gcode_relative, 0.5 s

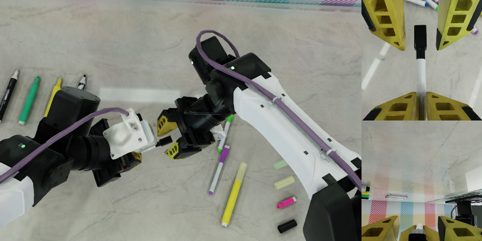R 349 37 92, -30 65 -70, -91 -42 1, 36. L 322 97 106, 25 -55 -80, -91 -42 0, 8. Camera 149 3 755, 35 1 -94, 4 -100 0

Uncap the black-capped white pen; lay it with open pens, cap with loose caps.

T1 G91 G1 X5.2 Y-5.3 Z0.0 A-0.8 B-0.3 C-0.6 S0.0
T2 G91 G1 X-3.1 Y3.7 Z0.0 A0.4 B1.2 C0.4 S0.0
